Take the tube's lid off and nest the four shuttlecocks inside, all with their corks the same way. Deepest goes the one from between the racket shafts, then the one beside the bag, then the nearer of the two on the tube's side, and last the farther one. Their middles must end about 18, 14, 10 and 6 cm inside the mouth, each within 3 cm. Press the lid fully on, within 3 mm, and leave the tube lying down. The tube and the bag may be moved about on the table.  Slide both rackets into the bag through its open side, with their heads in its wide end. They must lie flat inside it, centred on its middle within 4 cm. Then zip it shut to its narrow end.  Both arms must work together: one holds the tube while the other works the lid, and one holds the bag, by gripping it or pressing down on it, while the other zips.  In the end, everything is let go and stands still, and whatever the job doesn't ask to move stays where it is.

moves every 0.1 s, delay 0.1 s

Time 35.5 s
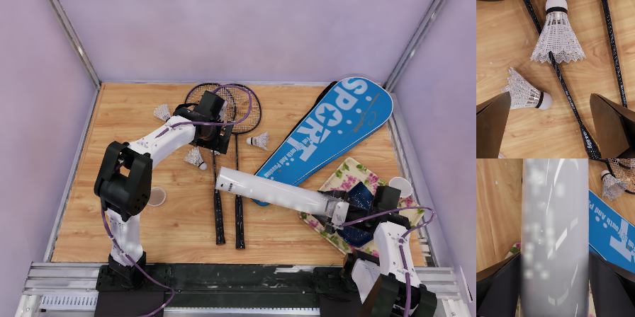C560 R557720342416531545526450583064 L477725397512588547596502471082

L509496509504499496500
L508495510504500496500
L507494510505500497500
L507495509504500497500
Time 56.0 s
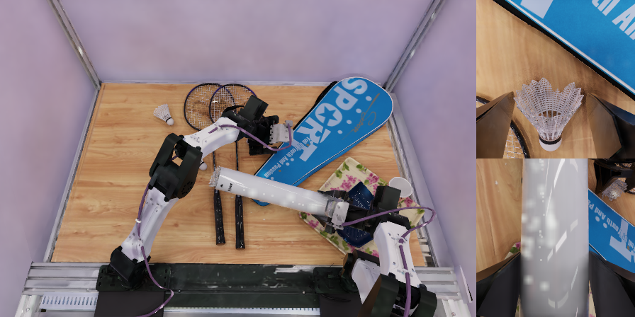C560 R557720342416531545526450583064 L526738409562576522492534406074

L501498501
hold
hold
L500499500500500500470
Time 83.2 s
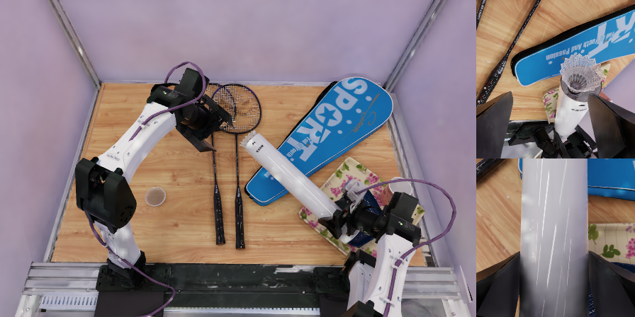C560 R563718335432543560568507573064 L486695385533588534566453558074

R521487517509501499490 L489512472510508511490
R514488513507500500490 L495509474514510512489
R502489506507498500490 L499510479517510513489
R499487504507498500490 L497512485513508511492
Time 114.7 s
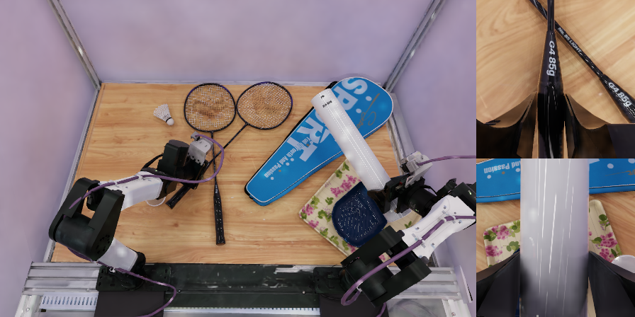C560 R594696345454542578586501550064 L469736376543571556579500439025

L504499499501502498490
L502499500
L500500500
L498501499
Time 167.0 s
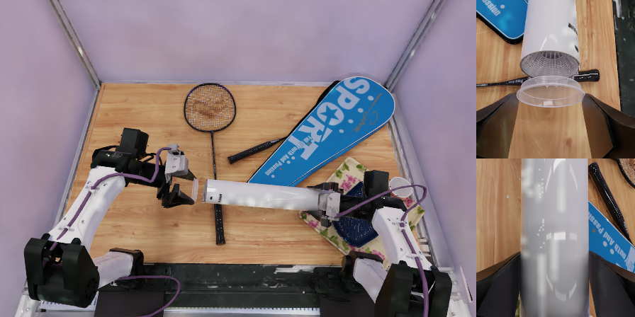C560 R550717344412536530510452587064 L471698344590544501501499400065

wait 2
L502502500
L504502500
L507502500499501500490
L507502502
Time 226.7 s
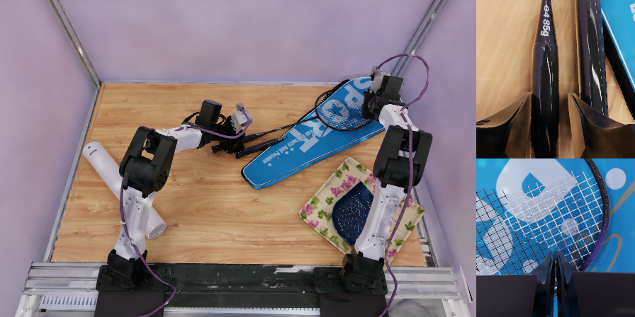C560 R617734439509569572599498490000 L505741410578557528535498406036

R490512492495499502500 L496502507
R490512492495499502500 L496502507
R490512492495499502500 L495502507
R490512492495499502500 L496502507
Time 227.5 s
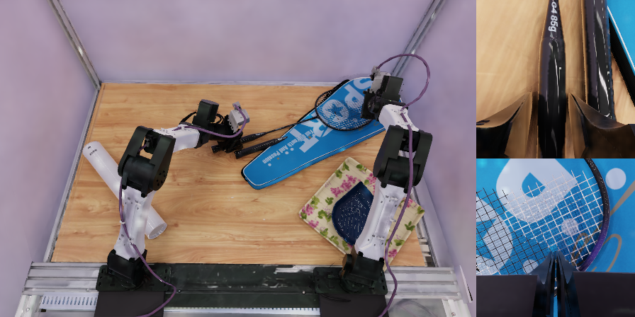C560 R617735439509569572599498490000 L503741412578555529536498407036

R490512492495499502500 L503502501
R490512492495499502500 L502501501
R490512492495499502500 L502502500
R490512492495499502500 L502502499
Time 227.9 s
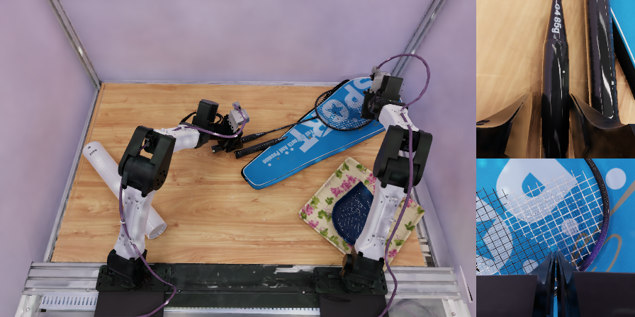C560 R616735439509569572599498490000 L503741412579554530536499407036

R490512492495499502500 L502501499
R490512493495499502500 L501501499
R490512493495499502500
R490512492495499502500 L500501500500500501463
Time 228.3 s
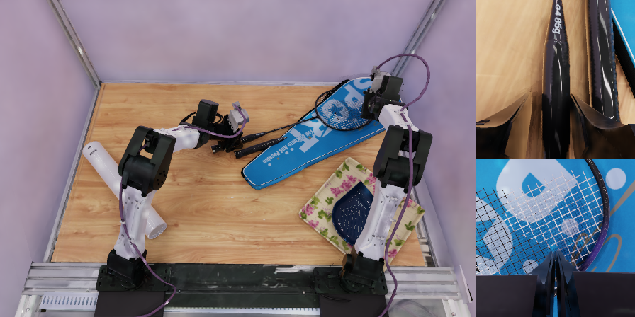C560 R616735439509569572599498490000 L503741412579554530536499407036

R490512492495499502500 L500501500500500501463
R490512492495499502500 L499501499499500501475
R490512492495499502500 L499501500499499501475
R490512493495499502500 L499501500499499501475
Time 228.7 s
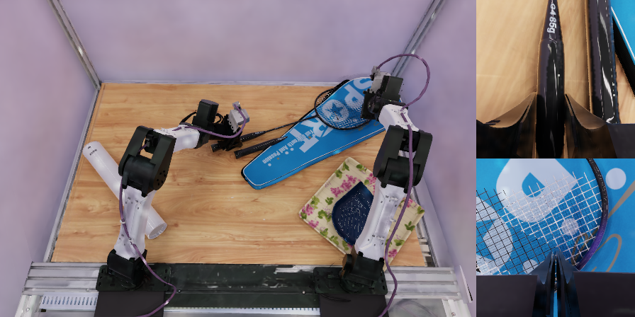C560 R616735439509569572599498490000 L503741413579554530536499407025

R490512493495499502500
R490512493495499502500
R490512493495499502500
R490512493495499502500
R490512493495499502500
R490512493495499502500
R490512493495499502500
R490512493495499502500
R490512493495499502500
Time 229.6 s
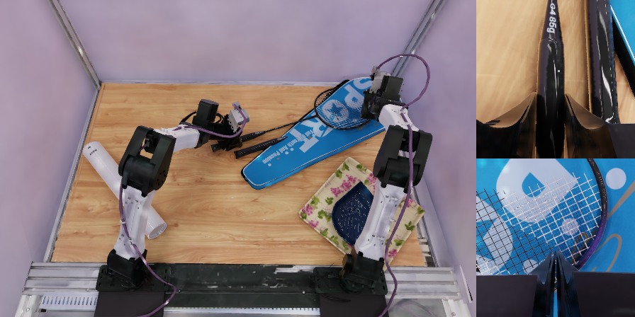C560 R616735439509569572599498490000 L503741413579554530536499407025

R490512493495499502500
R490512493495499502500
R490512493495499502500
R490512493495499502500
R490512493495499502500 L498497506500501501490
R490512493495499502500 L497494511500503502490
R490512493495499502500 L497493517500505502490
R490512493495499502500 L499492520501507501490
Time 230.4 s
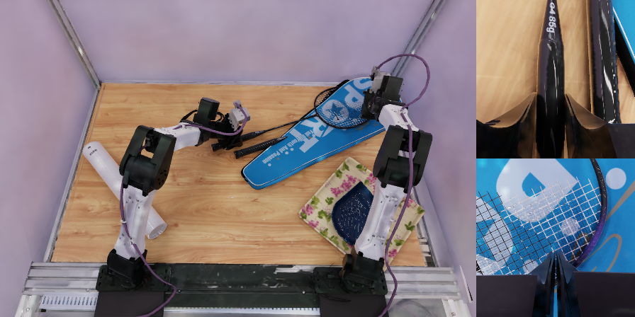C560 R616735439509569572599498490000 L503741414578556528536497407025

R490512493495499502500 L499491521502509500490
R490512493495499502500 L500491520502510499490
R490512493495499502500 L505491517502510498490
R490512493495499502500 L510490513502509498490
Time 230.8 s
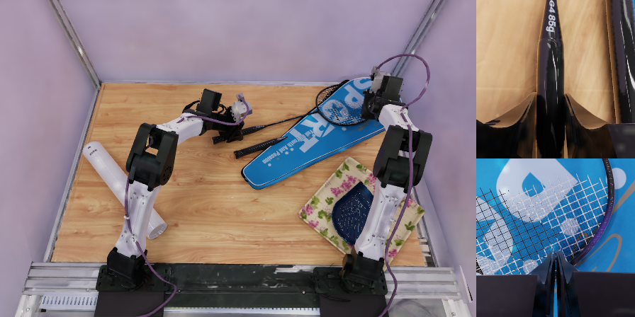C560 R616735439509569572599498490000 L504741421577559524531498405025

R490512493495499502500 L515490508502508497490
R490511493495499502500 L518490505502507497490
R490512493495499502500 L521490504503506496490
R490512493495499502500 L523490504503506496490
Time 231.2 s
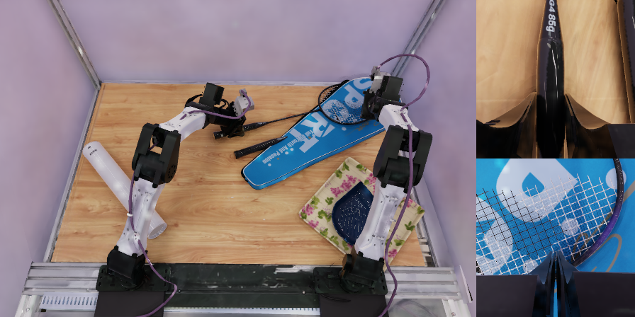C560 R616735439509569572599498490000 L505741424577560521529497404025

R490512493495499502500 L527490503504506496490
R490512493495499502500 L530490503503505496490
R490512493495499502500 L530490502503505496490
R490512493495499502500 L529490502503505495490
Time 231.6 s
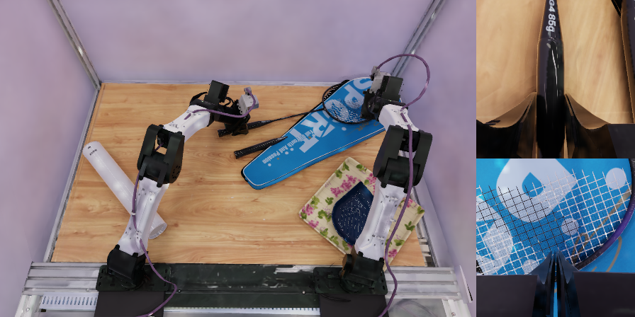C560 R616735439509569572599498490000 L509741426577560521528498404025

R490512493495499502500 L524490500503505495490
R490512493495499502500 L524490500503504495490
R490512493495499502500 L525490499503505495490
R490512493495499502500 L526490500503505495490
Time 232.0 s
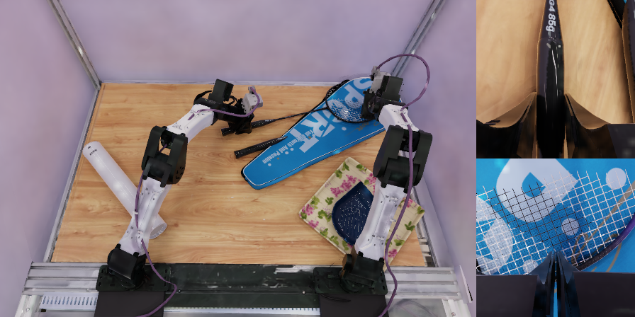C560 R616735439509569572599498490000 L512741428577561521528498404025

R490512493495499502500 L526490500503504495490
R490512493495499502500 L526490499503504495490
R490512493495499502500 L527490499503504495490
R490512493495499502500 L525490499503504495490
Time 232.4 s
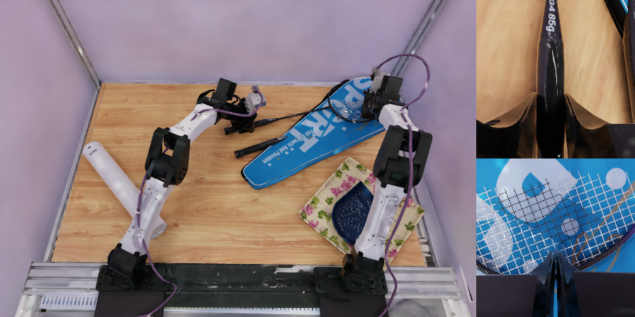C560 R616735439509569572599498490000 L515741429577561521528498404025

R490512493495499502500 L523490498503505495490
R490512493495499502500 L519490498503505494490
R490512493495499502500 L518490497503505494490
R490512493495499502500 L516490497503505494490
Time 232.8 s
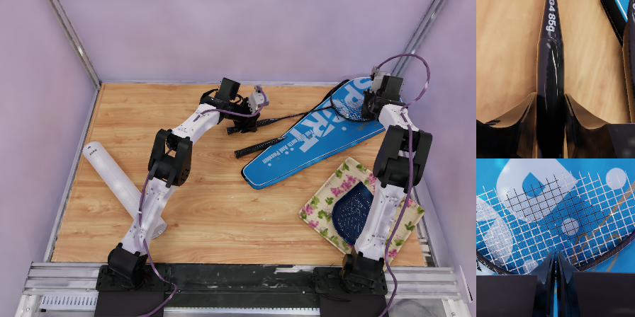C560 R616735439509569572599498490000 L517741429576561521528498404025

R490512493495499502500 L516490497503505494490
R490512493495499502500 L516490497503504494490
R490512493495499502500 L515490498503504495490
R490512493495499502500 L514491498503504495490
R490512493495499502500 L511491498503504495490
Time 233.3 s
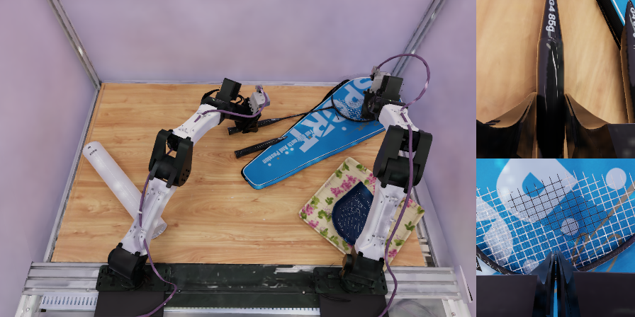C560 R616735439509569572599498490000 L519741428577560520527498404026

R490512493495499502500 L506491500502503496490
R490512493495499502500 L499492503502502497490
R490512493495499502500 L498492504502502497490
R490512493495499502500 L498492504502502497490
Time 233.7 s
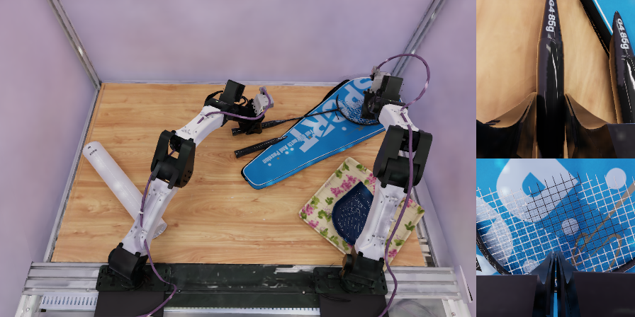C560 R617735439509569572599498490000 L521741427578559519525498403025

R490512493495499502500 L498492504502501498490
R490512493495499502500 L498493503
R490512493495499502500 L499495502
R490512493495499502500 L499495502
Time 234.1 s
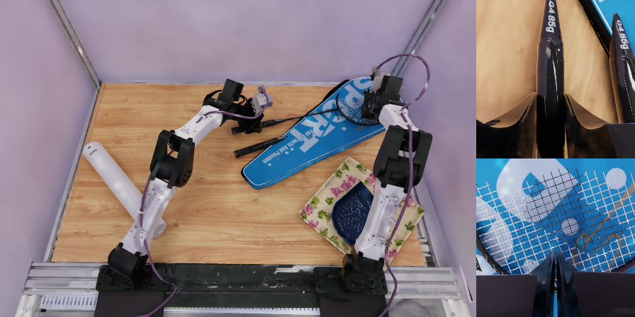C560 R617735439509569572599498490000 L521740428580558519524498403025

R490512493495499502500 L499496501
R490512493495499502500 L499496501
R490512493495499502500 L499497501
R490512493495499502500 L499497501
R490512493495499502500 L499497501
R490512493495499502500 L499497501
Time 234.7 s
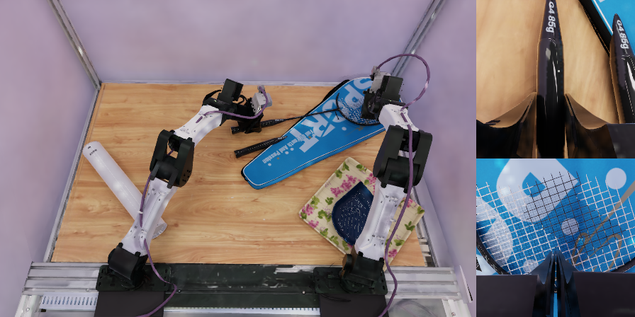C560 R617735439509569572599498490000 L521740428580557519524498403025

R490512493495499502500 L500497501
R490512493495499502500 L500497501
R490512493495499502500 L500497500
R490512493495499502500 L500497500
R490512493495499502500 L500500501500500499490
R490512493495499502500 L500503501501500498490
R490512493495499502500 L500504500501500498514
R490512493495499502500 L500502500500500498512
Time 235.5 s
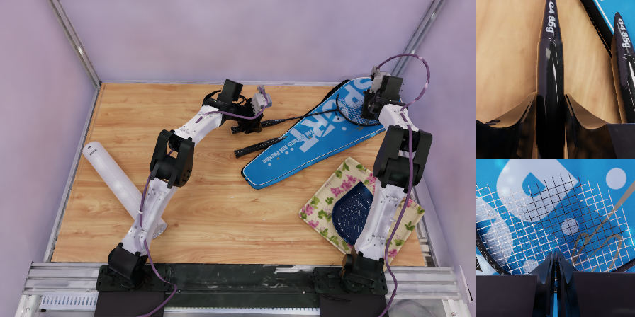C560 R617735439509569572599498490000 L521741428580556519524500403025

R490512493495499502500 L500500499499499499511
R490512493495499502500 L498501500
R490512493495499502500 L495504500497497502500
R490512493495499502500 L494506499496496503500
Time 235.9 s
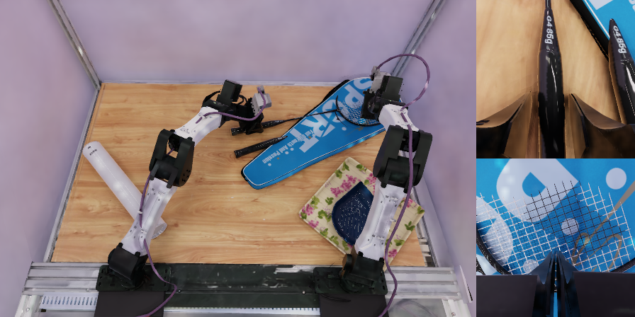C560 R616735439509569572599498490000 L523739428583552518520501402037

R490512493495499502500 L486495497496496503500
R490512493495499502500 L478483495496496503500
R490512493495499502500 L469476487497495503495
R490512493495499502500 L465470483498495503495
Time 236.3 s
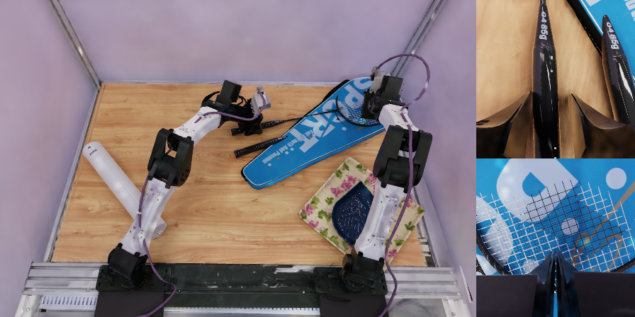C560 R616735439509569572599498490000 L521737425583554517521499402036

R490512493495499502500 L461479477499493503487
R490512493495499502500 L463489477501492502490
R490512493495499502500 L470503480501493503493
R490512493495499502500 L472509481501492503490
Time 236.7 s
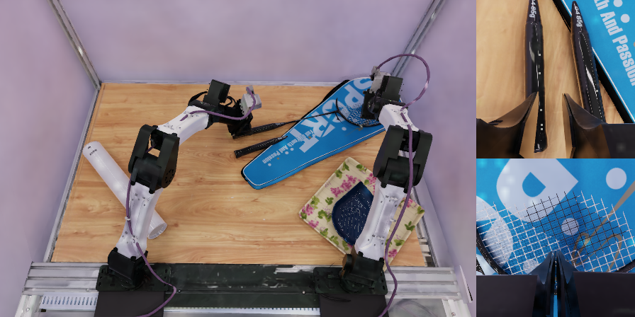C560 R616735439509569572599498490000 L511729415581555518523497403023

R490512493495499502500 L472509482501490503491
R490512493495499502500 L472508484500490503493
R490512493495499502500 L471502484501489503493
R490512493495499502500 L470499486502489502494
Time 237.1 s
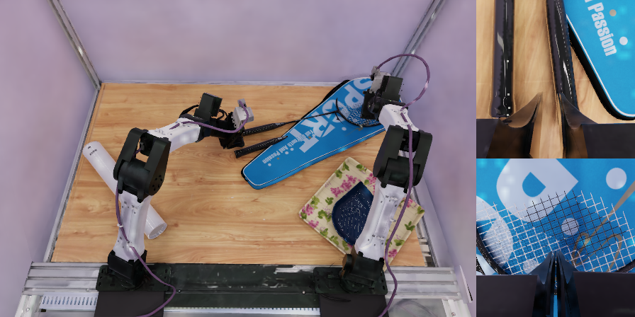C560 R616735439509569572599498490000 L505731405580557520527496404012

R490511493495499502500 L471504485501490503500
R490512493495499502500 L473512488500490503494
R490512493495499502500 L476519492501491503494
R490512493495499502500 L480531496500492503500
